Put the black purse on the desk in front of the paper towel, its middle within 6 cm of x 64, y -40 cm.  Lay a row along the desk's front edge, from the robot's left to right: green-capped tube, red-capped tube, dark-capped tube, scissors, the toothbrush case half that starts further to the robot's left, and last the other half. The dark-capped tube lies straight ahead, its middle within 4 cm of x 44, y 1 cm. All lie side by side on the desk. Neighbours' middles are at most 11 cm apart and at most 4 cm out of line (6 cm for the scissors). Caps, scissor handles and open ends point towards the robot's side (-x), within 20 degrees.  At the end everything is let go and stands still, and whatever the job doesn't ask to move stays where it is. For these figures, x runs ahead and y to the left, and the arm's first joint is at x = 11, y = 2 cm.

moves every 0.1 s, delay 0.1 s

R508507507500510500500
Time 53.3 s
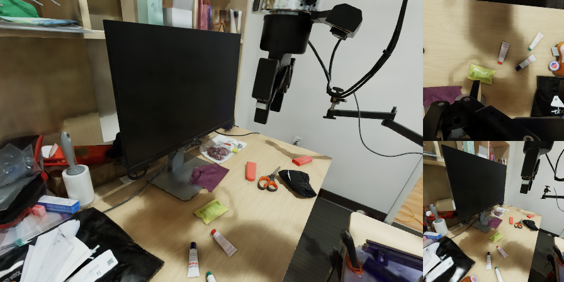C527 R529539346498600497448496414088e630457282

R515515514501520500500
R530529528501526500500
R542541539501527500500
R553550548501526499500
R558555552502525499500
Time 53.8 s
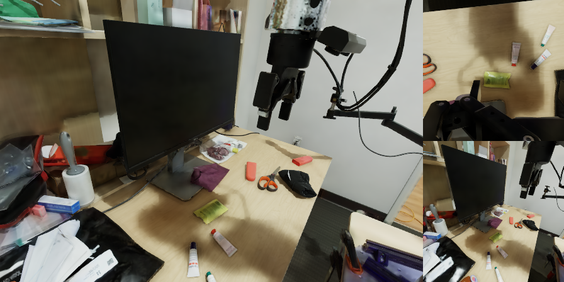C527 R537546354498600496431496428088e629457281

R559557552502523499500
R559558552502522499500
R558558552501521499500
R558558552501520499500
R557558553501520498500
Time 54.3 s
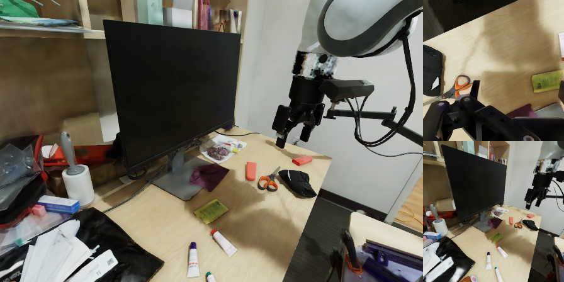C527 R558567373497600498413497450088e623455284

R557559553501519498500
R557560554501519498500
R558561554500519497500
R556560552500519497500
R552557552499520497500
